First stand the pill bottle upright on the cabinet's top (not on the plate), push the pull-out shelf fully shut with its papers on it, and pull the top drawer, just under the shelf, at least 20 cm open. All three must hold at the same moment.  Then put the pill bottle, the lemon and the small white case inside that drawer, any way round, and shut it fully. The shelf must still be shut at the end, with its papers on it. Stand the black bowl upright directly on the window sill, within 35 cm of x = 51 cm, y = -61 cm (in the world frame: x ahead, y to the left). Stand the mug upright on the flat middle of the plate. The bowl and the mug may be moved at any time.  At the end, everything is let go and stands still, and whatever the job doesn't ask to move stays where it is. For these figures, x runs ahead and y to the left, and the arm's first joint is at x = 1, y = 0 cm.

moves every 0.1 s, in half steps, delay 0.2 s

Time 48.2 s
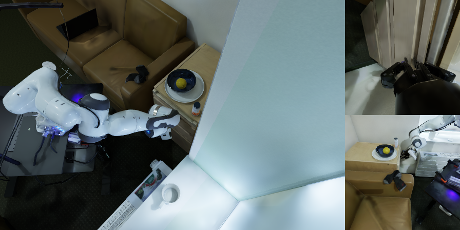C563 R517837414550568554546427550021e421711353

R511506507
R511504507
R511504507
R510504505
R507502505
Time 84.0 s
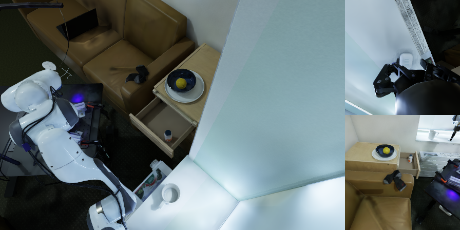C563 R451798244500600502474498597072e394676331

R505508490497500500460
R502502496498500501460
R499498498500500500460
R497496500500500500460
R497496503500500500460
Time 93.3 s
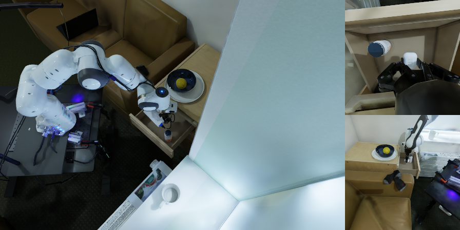C563 R490837412499600502436498576045e423680399

R525568502495504497490
R524562500495502497490
R524556500496502498490e514560507
R521552500496502498490
R520548499494502500490
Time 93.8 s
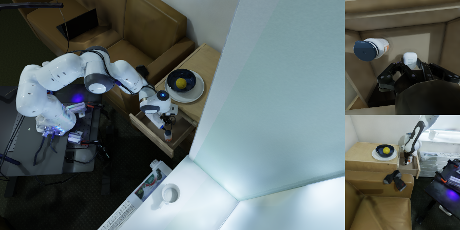C563 R491845413499600502436498577045e425688400

R519546497494502500490
R517544499494502500490
R516542497496502498490
R516542497496502498490
R516536497495502497490
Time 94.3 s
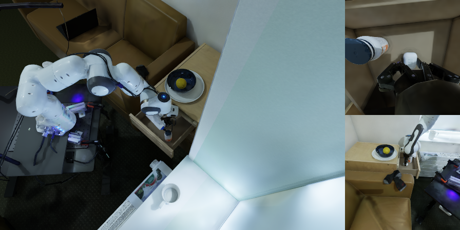C563 R492850413499600502436498577045e426693400

R516530497495502497490
R514526498494502500490
R513522497494502500490
R513522497494502500490
R510520497
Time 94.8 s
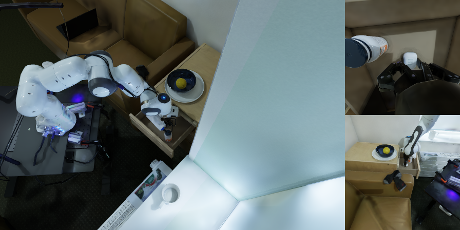C563 R492852413500600502436498577045e427695400

R506514495
R503508495
R499508493
R499508493
R496508493
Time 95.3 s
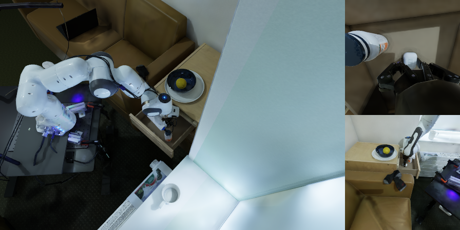C563 R494853414501600501437499578045e427697401

R496508493
R496508493497500503518
R496508493497500503518
R496508493498500501518
R495506494498500501512
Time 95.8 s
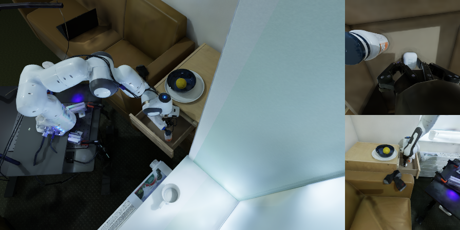C563 R494854413500600500437500578048e427697401

hold
R500500500
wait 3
R499462498
R499422498
R496378498
R489340496
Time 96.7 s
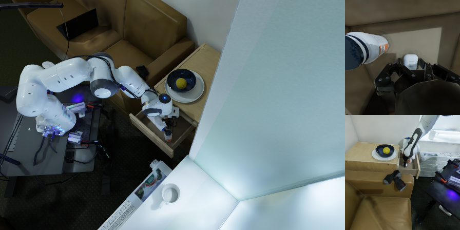C563 R494855413500600500437500578063e427697401

R476316497500498503521
R468354496501498504521
R459356498501498504518
R456356504501494504509
R457344511501490504500
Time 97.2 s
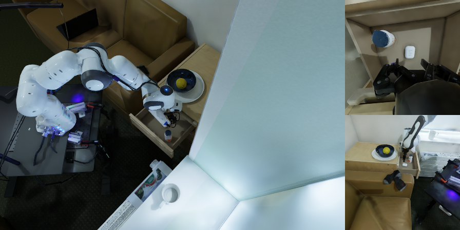C563 R498833413502600500437501577079e423681400

R459330519500488503500
R459366517500490503500
R457364518503488503500
R461364522503486503500
R467352529503484503500
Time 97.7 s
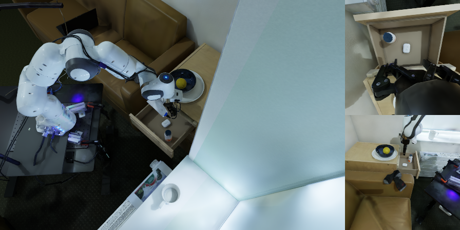C563 R498810415501600499434502575084e414664400

R483350551503482503500
R496356569501482502500
R509390579501484502500
R522424581501488502500
R532450581501492502500
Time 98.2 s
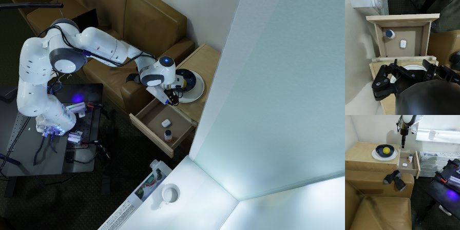C563 R498786424501600499430501571084e405653400

R523474554
R531488555
R539498561
R550500573
R539500561
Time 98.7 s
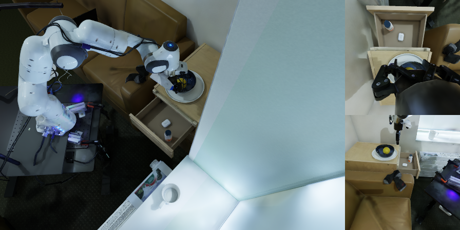C563 R504778436501600499427501568084e405654404

R542502564
R545500565
R547498565
R543498560
R538498554
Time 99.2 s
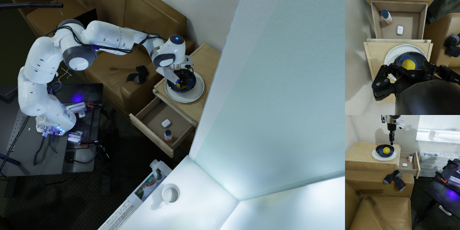C563 R511779447501600499427501568084e410662409

R533498545
R528496536
R523496530
R519494526
R515494524
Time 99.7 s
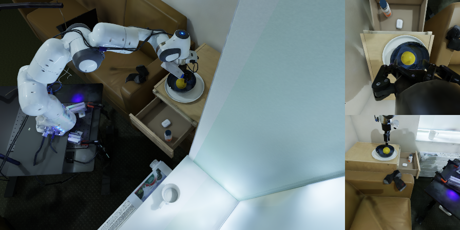C563 R517779455501600499427502568084e414670413

R514492522
R512492524
R511492522
R509492516
R505492512
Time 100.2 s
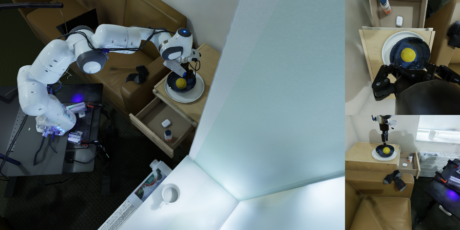C563 R520780459501600498427502568084e416674415

R502492506
R500490506
R498490504
R498490504
R498490504
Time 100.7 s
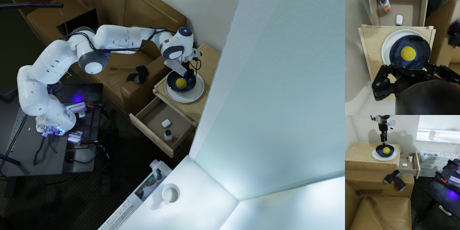C563 R521780460501600498427502568084e416676415

R498494501
R499496498
R499498496
hold
hold
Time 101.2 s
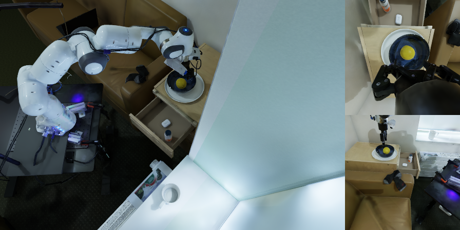C563 R521779461500600499427501568084e416676415

hold
hold
hold
hold
hold
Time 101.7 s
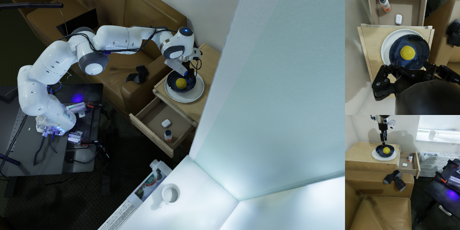C563 R521779460500600500427500568084e417676415

R496522498
R494548500
R493572498
R497588500
R504570502
R510566502
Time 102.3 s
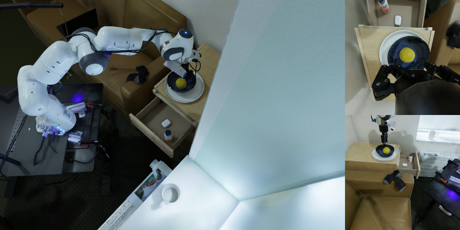C563 R519784460498600499426499568084e417677415

R511556501
R513552502
R513542502
R514540501
R514536501
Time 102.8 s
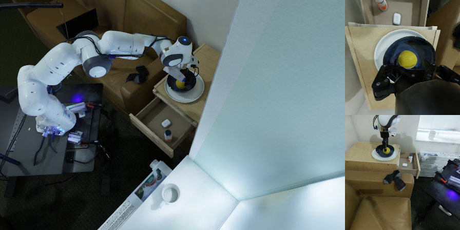C563 R518794460498600499426499567084e419681416

R514532501
R516532500
R516532500
R517532501
R517532501
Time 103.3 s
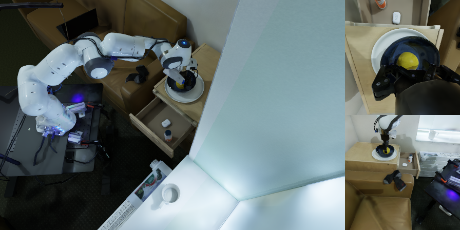C563 R517799460497600499426499567084e420684416

R517524501500500494500
R518518503
R518514503502502493500
R518512503502502493500
R518512503502502493500
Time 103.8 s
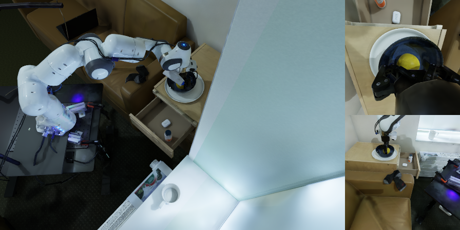C563 R517802459497600499426499567084e420685416

R518512503
R514512501502502496460
R511508501500502497460
R508504501499500498460
R504502502500500500460
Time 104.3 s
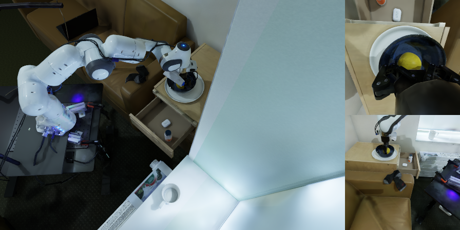C563 R519803460499600500426500568076e420686416

R501502502500500500460
R500502500500500500460
R500502500500500500460
hold
hold
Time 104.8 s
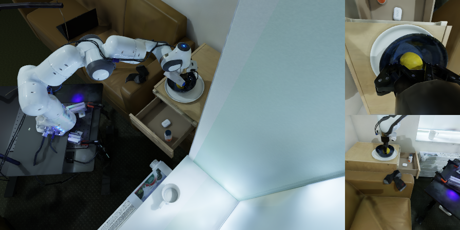C563 R519803460500600500426500568065e420686416

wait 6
R497460497
R496420495
R487378488
R474340482
R463362481
R435392464498500507490
R412426446499500508490
R396446431499500508490
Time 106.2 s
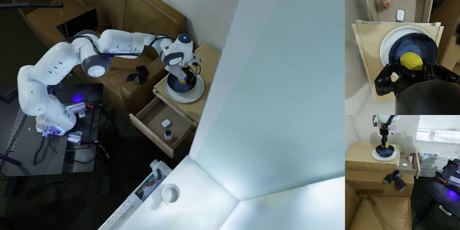C563 R522787459503600500427502568065e418678415

R391458425501498507490
R387464423
R384470423
R401472443
R399474444
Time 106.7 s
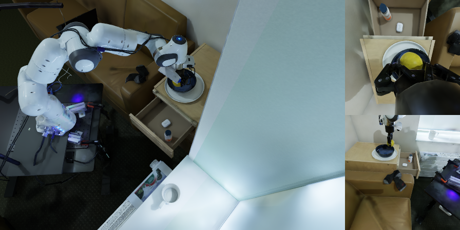C563 R512783448500600499427501568065e412665410

R397478444
R391482438
R407478450
R407486450
R406496449
